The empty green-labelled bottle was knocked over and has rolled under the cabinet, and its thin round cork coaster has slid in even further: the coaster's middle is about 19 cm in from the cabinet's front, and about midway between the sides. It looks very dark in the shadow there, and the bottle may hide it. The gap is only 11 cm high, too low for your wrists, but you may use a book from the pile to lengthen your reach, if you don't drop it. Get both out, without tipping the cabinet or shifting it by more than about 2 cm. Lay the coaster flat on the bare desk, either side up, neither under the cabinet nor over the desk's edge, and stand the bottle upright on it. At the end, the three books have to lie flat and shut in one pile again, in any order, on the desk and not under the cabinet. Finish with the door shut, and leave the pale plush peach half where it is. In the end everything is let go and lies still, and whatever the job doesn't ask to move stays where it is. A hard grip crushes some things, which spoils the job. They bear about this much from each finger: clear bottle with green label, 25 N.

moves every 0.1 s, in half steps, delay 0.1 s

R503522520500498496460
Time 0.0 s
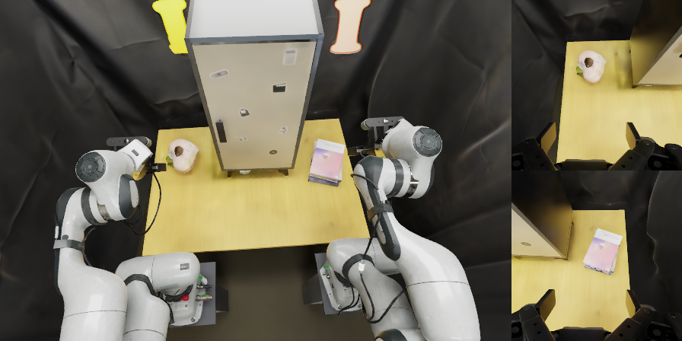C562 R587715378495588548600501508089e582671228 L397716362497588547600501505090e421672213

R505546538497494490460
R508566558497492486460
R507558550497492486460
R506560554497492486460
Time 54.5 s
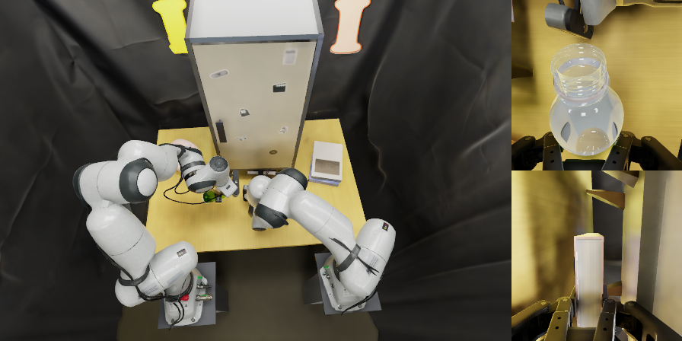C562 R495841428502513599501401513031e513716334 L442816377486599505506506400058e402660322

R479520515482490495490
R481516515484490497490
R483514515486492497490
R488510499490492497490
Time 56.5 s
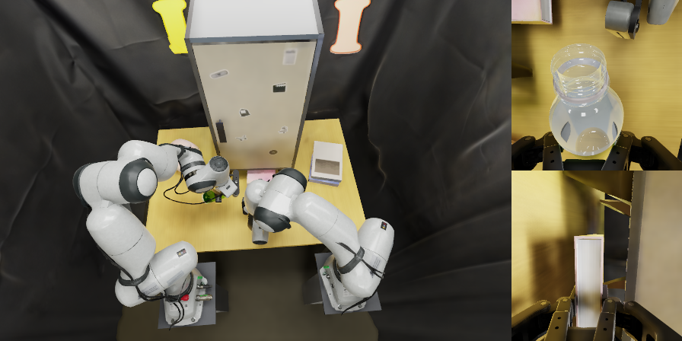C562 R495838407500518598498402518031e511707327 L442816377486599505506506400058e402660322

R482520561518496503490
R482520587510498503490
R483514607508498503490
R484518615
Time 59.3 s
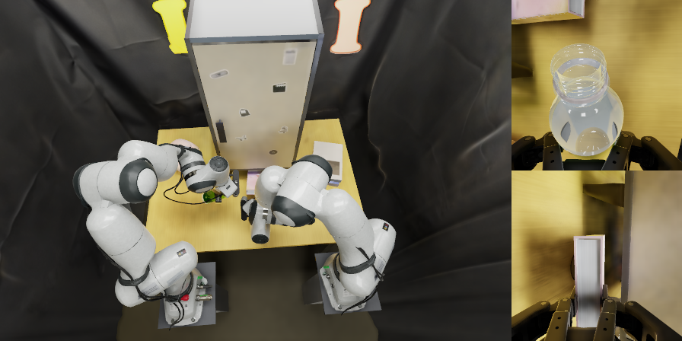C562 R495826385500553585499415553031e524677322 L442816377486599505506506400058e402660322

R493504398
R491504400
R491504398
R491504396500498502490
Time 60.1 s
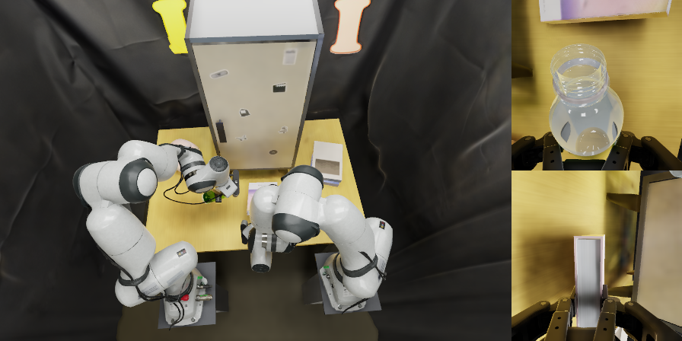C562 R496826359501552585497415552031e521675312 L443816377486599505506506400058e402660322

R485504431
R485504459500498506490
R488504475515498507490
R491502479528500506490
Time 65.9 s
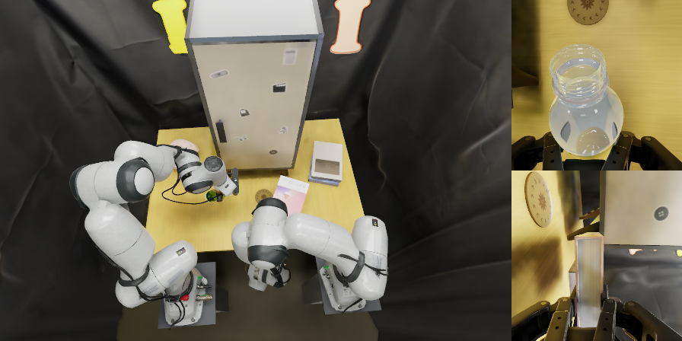C562 R525828356538502593500400502031e502708304 L447816380499600508510508401058e398661322

R593478512496520504490 L531526518498500468500
R575482507496516504490 L525524514498500474500
R573484517496514504490 L525524518498500474500
R574486525496512504490 L528524524500500472500
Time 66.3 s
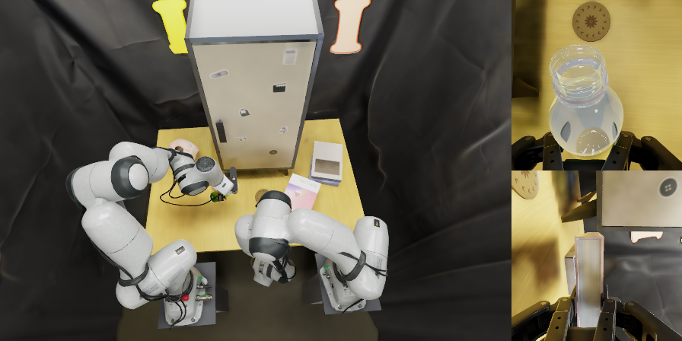C562 R537825358544503590500400503031e504704308 L451818380512599508513506401058e393665325

R583486534498512504490 L534524530502502468500
R564490528498508504490 L526522526500502474500
R559494540496504504490 L526526526500502474500
R554498550 L528526528502502472500
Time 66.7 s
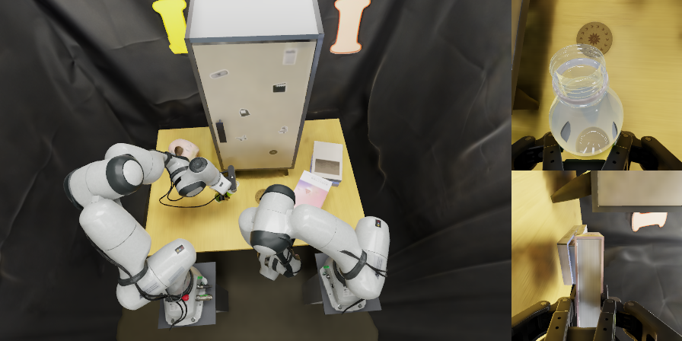C562 R547823362549503587501400503031e506702312 L454819382523597509514506401058e388669327

R558500564496500504490 L534526530502500468500
R546500551 L526526526500500474500
R548500553 L526526526500500474500
R546502557 L528526526502500470500e442578528
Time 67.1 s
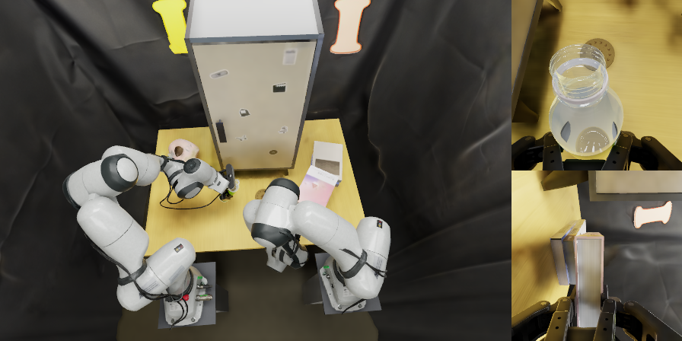C562 R556822370550504587501400504031e508701317 L458820384536593510516504401058e381676330

R551504567 L534526530504500466500
R540504553 L528524524502500474500
R542504559496496504490 L528528524500500472500
R543508565496492504490 L532528526500498470500
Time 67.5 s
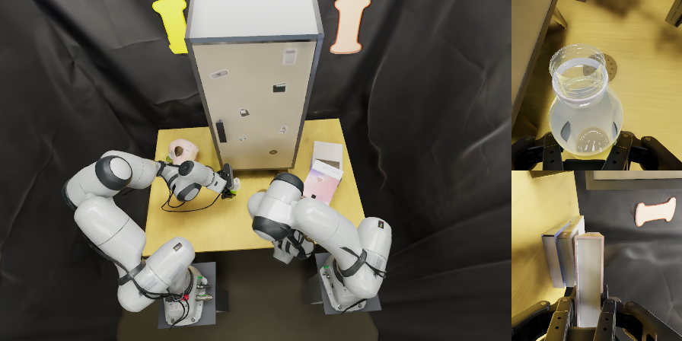C562 R563822379549504587501400504031e510700321 L462822386547587512517504402058e374685332

R545508575496490504490 L538526527502498466500
R538506560498492502490 L532522524500498472500
R536510564500490502490 L536522524500498470500
R533516570500486502490 L538522525500498468500
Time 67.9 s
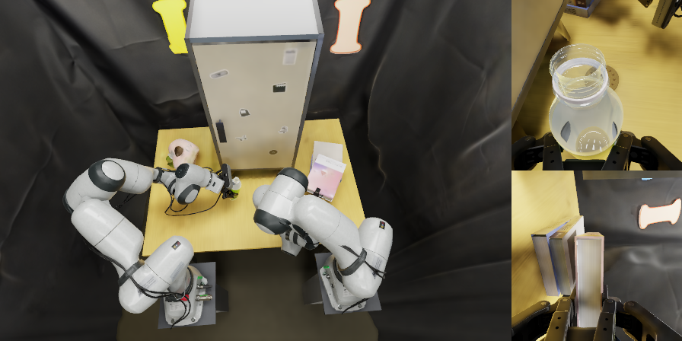C562 R569822388546506589502400506031e512701326 L465824389558580513518503402058e365696332

R533520578500482502490 L540522527500496466500
R531522566500486500490 L536522522500498472500
R530526558500486500490 L527522514499498480500
R524528553500486500490 L521518509497500488500
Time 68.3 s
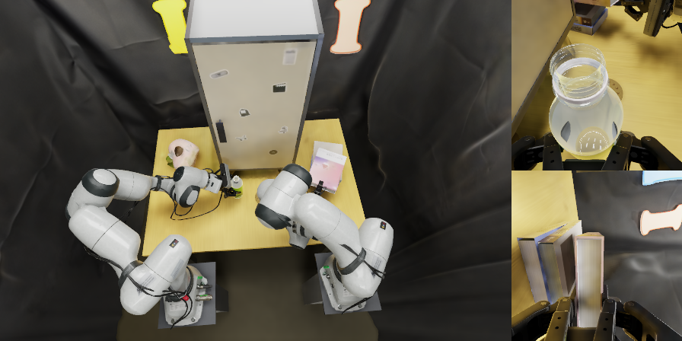C562 R574822398539507592502400507031e514702330 L469825391569571516521501402058e357709330

R517528551500486500490 L515514507
R515528549502488500490 L510512505
R513528545502490500490 L506512504
R511528541502490500490 L504514500
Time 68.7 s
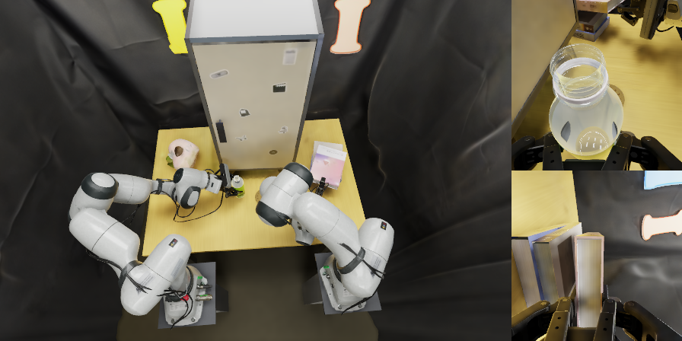C562 R576822403535507593502400507031e514704331 L470825392570570516521501402058e356713329

R509528540502490500490 L504514500
R509528538502490500490 L506512500
R509526538502492500490 L506508500
R509526540502492502490 L506506500
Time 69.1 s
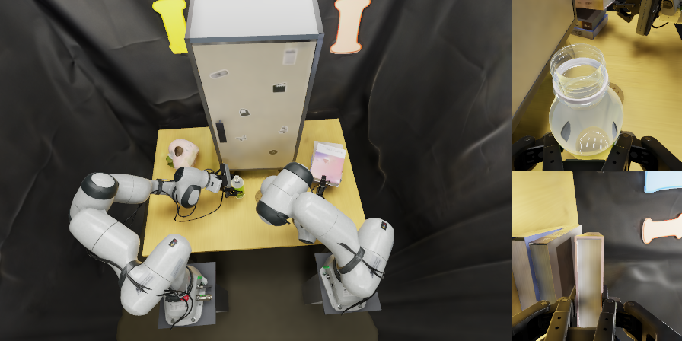C562 R577823406533507594501400507031e515705333 L470826392570570514520500402058e356714329

R508524534502494502490 L504502500
R506524528
R506524524
R503524522
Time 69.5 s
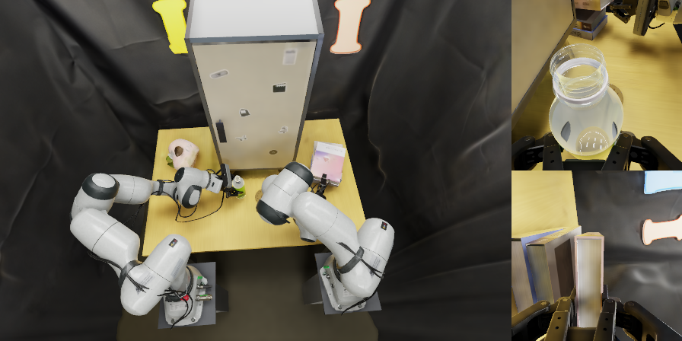C562 R578823407532507594502400507031e515706333 L471827392570570514520500402058e356715329

R503524520
R503524520
R505520518
R505514514
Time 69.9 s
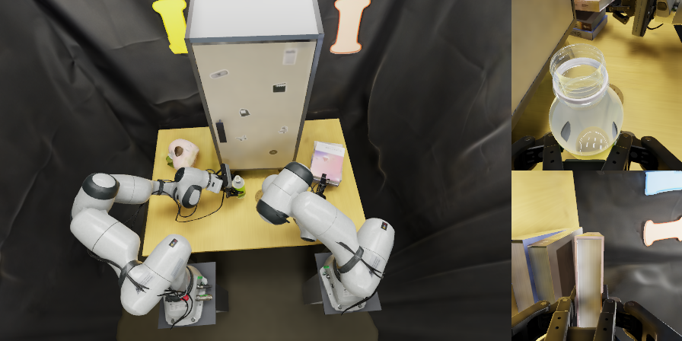C562 R578825409531507595502400507031e515708334 L471827392570570514520500402058e356715329

R503506508
hold
R494494498
R494490498
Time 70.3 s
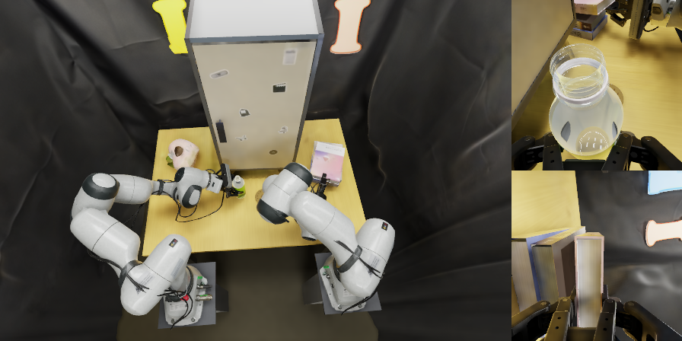C562 R579827410531507595502400507031e515711335 L471827392570570514520500402058e356715329

R494490496
R496492496
R496494496
R496494494
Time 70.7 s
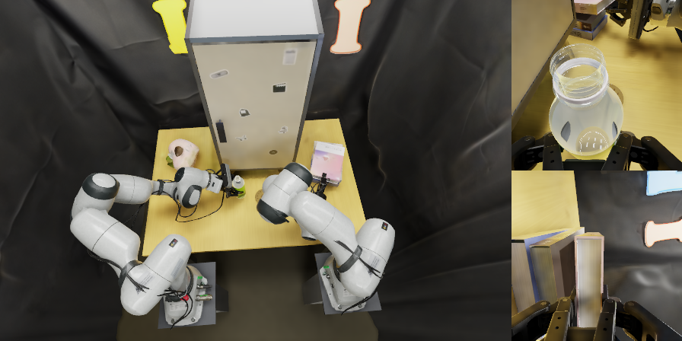C562 R578827410530506595502400506031e515711335 L470827392570570514520500402058e356715329

R496494494
R496494494
R498494494
R500494494
R500494496
R502494496
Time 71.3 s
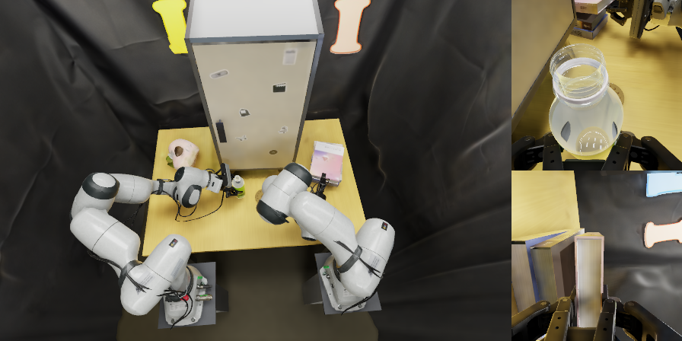C562 R578827410530506595502400506031e515710335 L470826392570570514520500402058e356714330

R500496498
hold
hold
hold
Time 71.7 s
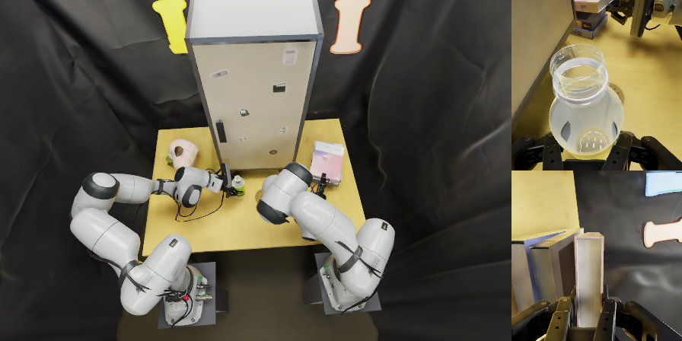C562 R578826409530507595502400506031e515709335 L470826392570570514520500402058e356714330

hold
hold
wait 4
R508514501502498498490 L528502500
R514526501502494498490 L558506500
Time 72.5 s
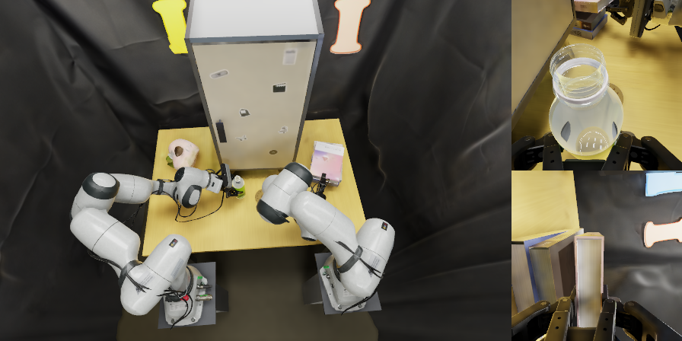C562 R578826409530507595502400506031e515710335 L471826392570570514521500402058e358714331

R516528503502494498490 L562508498
R520542503502492498490 L578512501
R522552506504490500490 L585514508502502506500
R517552509502490500490 L565514516502502506500
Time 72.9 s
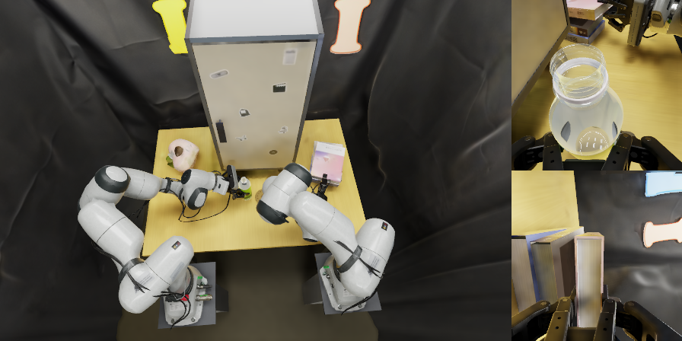C562 R580827408529505596501400505031e515713335 L482827390571569514521499402058e367711338

R511546511502492500490 L571518515502502506500e604478561
R507536510502494500490 L575518515
R503526510 L559518510
R501522510500496502540 L565522506
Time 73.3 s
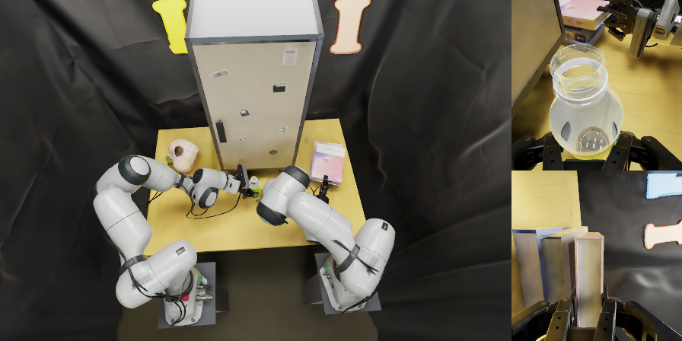C562 R581831409527504596500400505031e514717336 L494827391570570514521499402058e382707347

R503520508500496502540 L571524507
R505518508500498502540 L559524508
R506520504498498500540 L541530507
R506520502496500500537 L519534507
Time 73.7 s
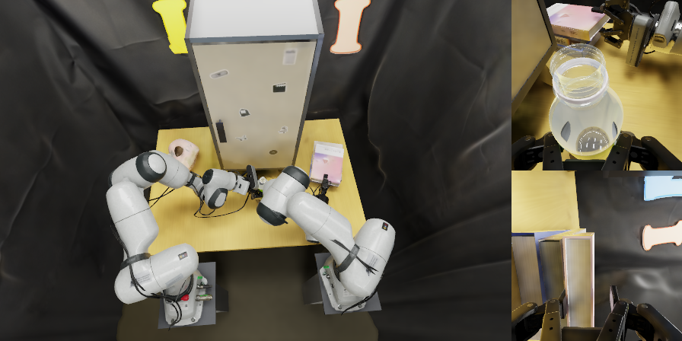C562 R581831410525503597501400503072e515719337 L504828391570570514520500402058e393706351

R504518498496500500524 L501538508
R502512496496500500511 L494542506
R494510476494498500500 L496544504
R491510459492498503500 L502546502
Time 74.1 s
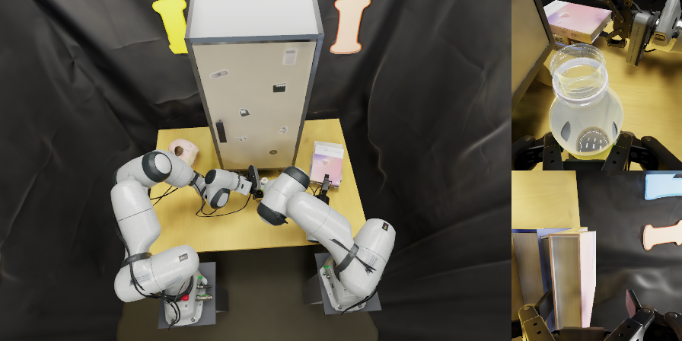C562 R582832410525503597501400503090e515720337 L502831391569571515520501402058e395707352

R488508441492496503500 L510542501
R487504427492496503500 L514536501
R488498441494496500500 L516532499498502496532
R491492459 L516530499498502496532
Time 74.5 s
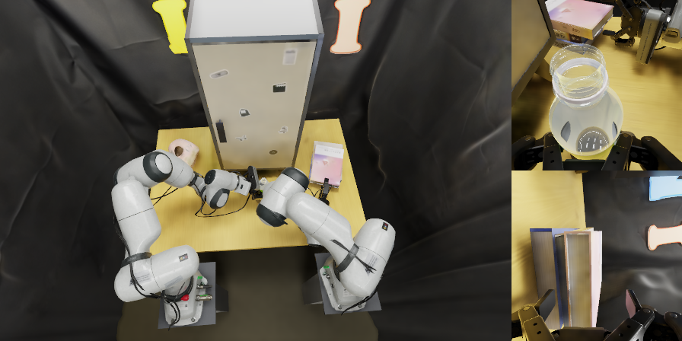C562 R580835403523507597502400507090e514721336 L502832392568571515521501402059e395707352

R494486474 L514530499498502496531e503540508
R497486482 L514530499498502496518e503540508
R499486484 L512530497
R499486486 L510526495
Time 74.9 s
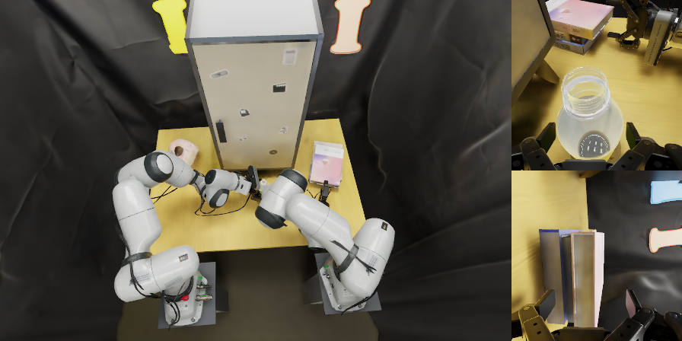C562 R580834401523507597501400507090e513721334 L502834393569571515520501402090e396710353

R497488488 L509518489
R495490492 L505510490
R496492498 L500502494
R498494500 L496496498
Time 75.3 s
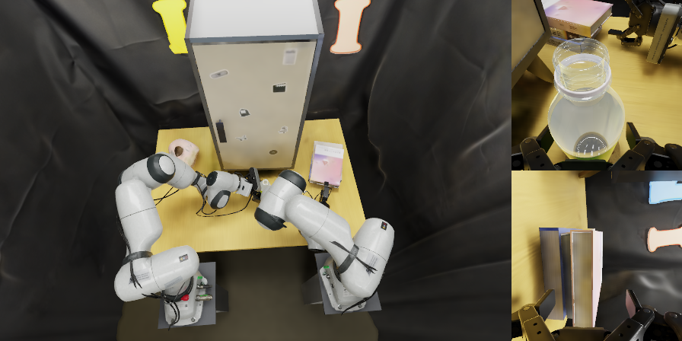C562 R580833400523507597501400507090e512720333 L504836391570570514520499402090e396714353

R500496502 L494492500
L494492500
R504472502 L494494498
R504444502 L494494498
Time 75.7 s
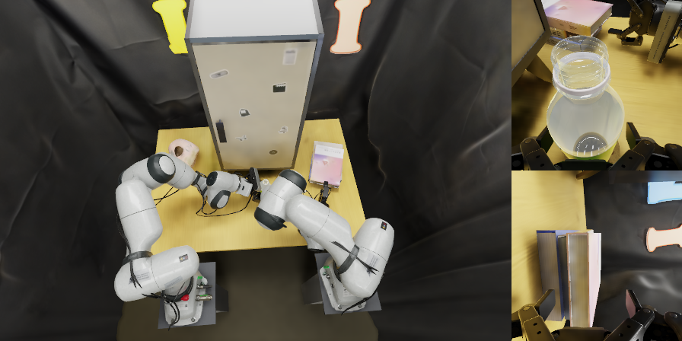C562 R580831400523507597502400507090e512717333 L504836392570570514520499402090e396714353

R504438502 L494494498
R500450504 L467484492
R494472504 L441474484
R492492505 L435472480
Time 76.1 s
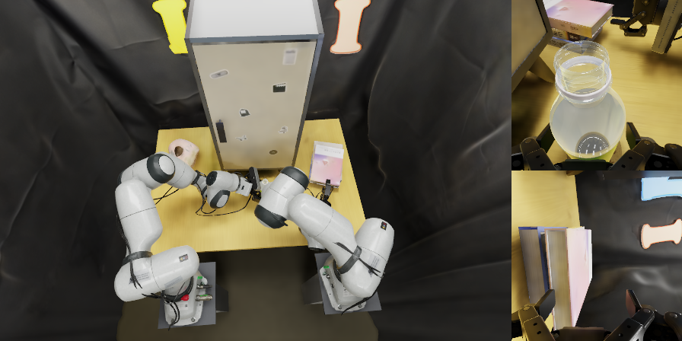C562 R581824399525506597503400505090e513712332 L502835392570570514520501402090e393712352

R500502534496496496500 L418464475
R508508564496496496500 L416456470
R513508567 L434456470
R515510579 L440442472
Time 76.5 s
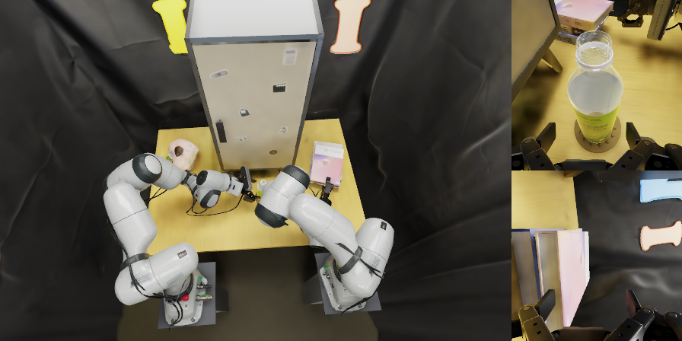C562 R581822405523507597502400506090e514710333 L488830390569571515521500402090e381708347

R516516583e531508544 L446430474
R516516583e533510546 L454428475e418456437
R515516569 L454418477e419452427
R513516549 L454412471
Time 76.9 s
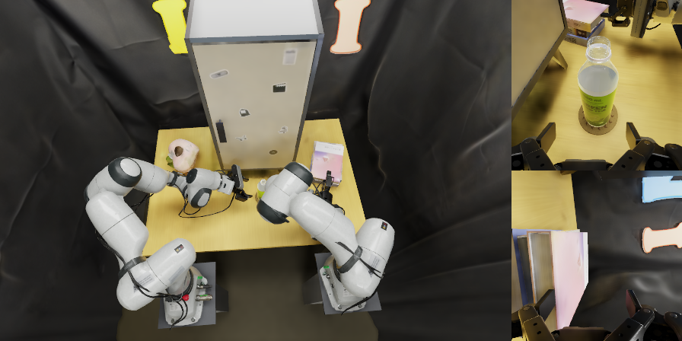C562 R583823412523507597502400507090e516709336 L481823390569571515521500402090e370704339

R506516534 L458410471
R502516524 L469432480
R499516522 L483456487
R494506494 L497476490
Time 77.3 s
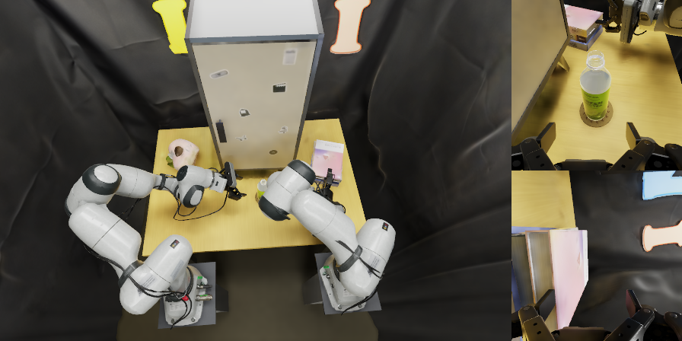C562 R583823414523507597502400507090e517709337 L475814387569571514521499402090e362699331

R490498471 L510484493
R487490451 L512486499
R486474445494500500500 L510486501
R488456449494500500500 L506488504
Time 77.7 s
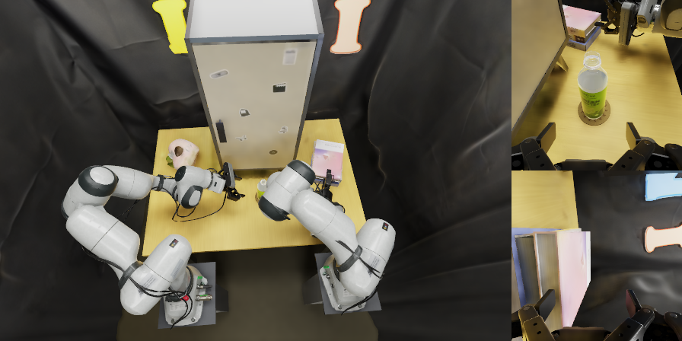C562 R582824410523509597502400509090e517707336 L476813386569571513520499402090e361699329

R489444459492500503500 L504492502
R492444464492502503500e516412477 L500496502
R494450472490502503500 L496498500
R496458476492500503500 L496498500
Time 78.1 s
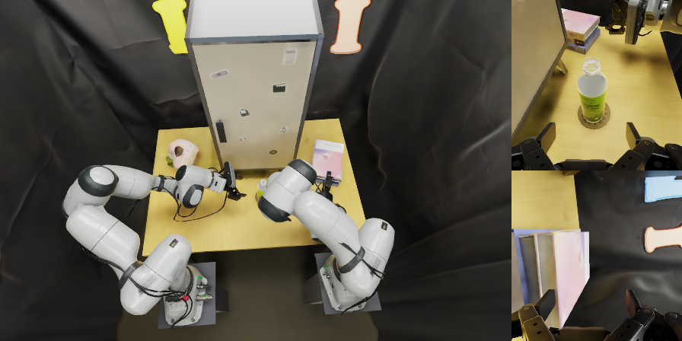C562 R581819407523512597503401512090e517701334 L477812386570570513519499402090e361698329

R497464480492500501500 L496498500
R499468480492500501500 L496498500
R497472482492500501500
R495472484
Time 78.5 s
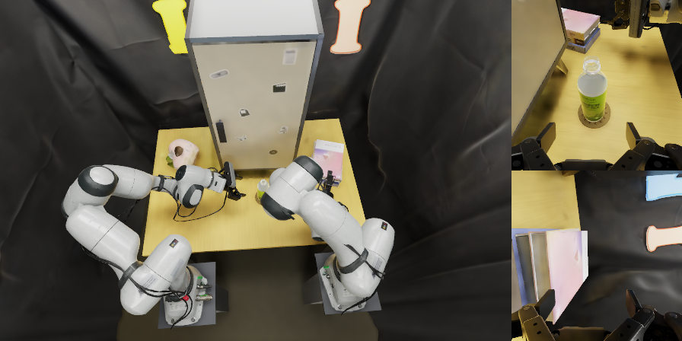C562 R581815405524516596504401516090e520693333 L476812386569571513519500402090e361698329

R493476486
R493482488
R493486490
R495488490
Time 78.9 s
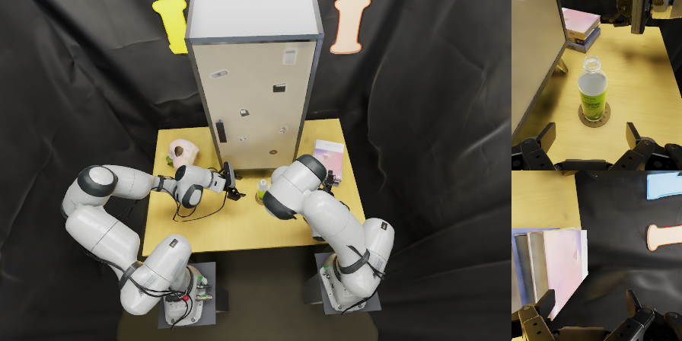C562 R581814405524517596504401517090e521690332 L476812386569571514520499402090e361698329

R495488492
R495488492
R496490494
R496492496
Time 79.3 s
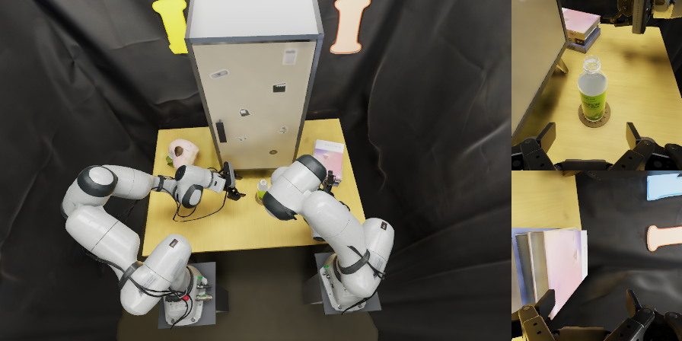C562 R581813404523517596504402517090e521690331 L476812386570571514520500402090e361698329

R498494498
hold
hold
hold
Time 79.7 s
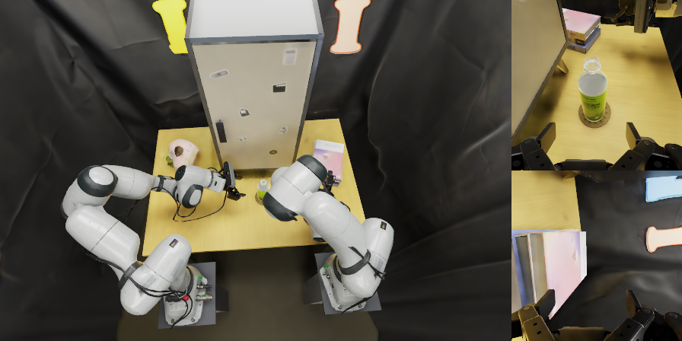C562 R580812404523517596504402517090e521689330 L476812386570570514520500402090e361698329

hold
hold
hold
hold
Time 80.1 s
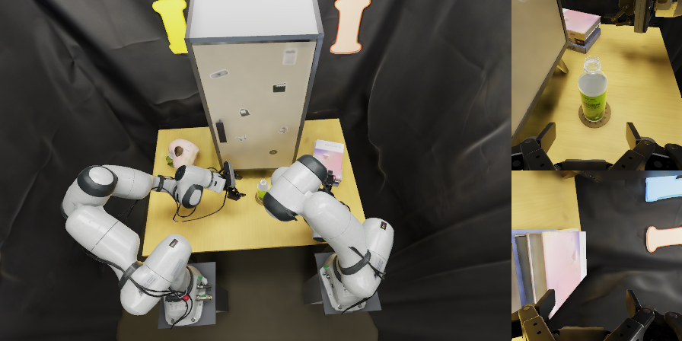C562 R580812404523517596504402517090e521688330 L476812386570570514520500402090e361698329

hold
hold
hold
hold
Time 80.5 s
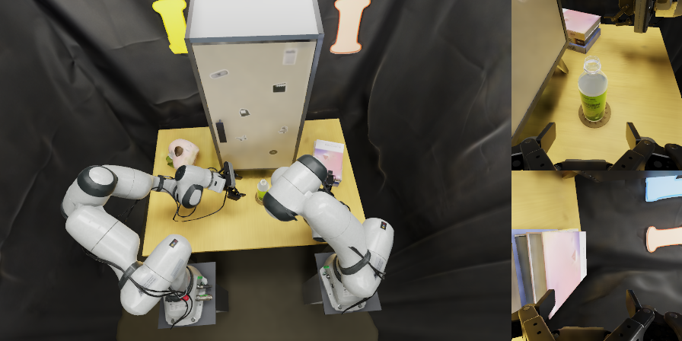C562 R580812404523517596504402517090e521688330 L476812386570570514520500402090e361698329

hold
hold
hold
hold
